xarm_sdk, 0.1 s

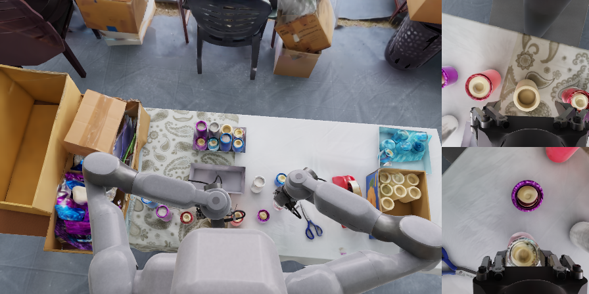R 314 -282 68, -2 0 -100, 74 67 -2, 50. L 246 -6 139, 0 0 -100, -21 98 0, 89. Camera 70 -21 1326, 36 0 -93, 2 -100 1
right.set_servo_cartesian([314.3, -282.4, 67.6, -179.1, -0.6, 132.2])
right.set_gripper_position(473)
left.set_servo_cartesian([246.3, -5.6, 138.8, -179.9, 0.0, -168.2])
left.set_gripper_position(850)

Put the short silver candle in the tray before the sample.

right.set_servo_cartesian([322.7, -276.4, 123.1, -180.0, -0.3, 132.0])
right.set_gripper_position(270)
left.set_servo_cartesian([246.2, -5.3, 139.0, -180.0, 0.1, -168.3])
